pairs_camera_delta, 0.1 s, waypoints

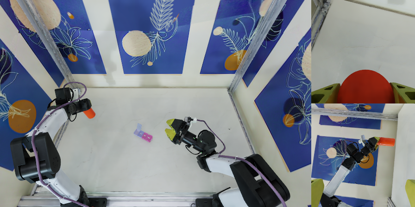R 57 110 733, -85 -45 26, -3 54 84, 89. L -419 8 895, -3 -11 99, 97 -25 0, 50. Camera 860, -1 -63 -78

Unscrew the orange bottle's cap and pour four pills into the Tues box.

R: position x=-1 y=+0 z=+1 rotation rx=+0.0 ry=-0.4 rz=-0.2 grip=+1 | L: position x=+62 y=+1 z=-43 rotation rx=-7.1 ry=+16.1 rz=-7.5 grip=-10
